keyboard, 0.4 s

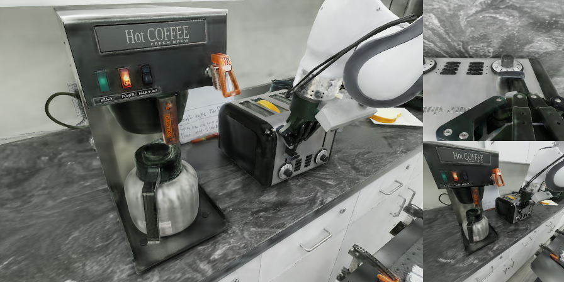R 190 330 529, -11 98 19, -87 0 -49, 0. Camera 456, -1 49 87, 100 2 0

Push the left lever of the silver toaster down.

> d1 r1
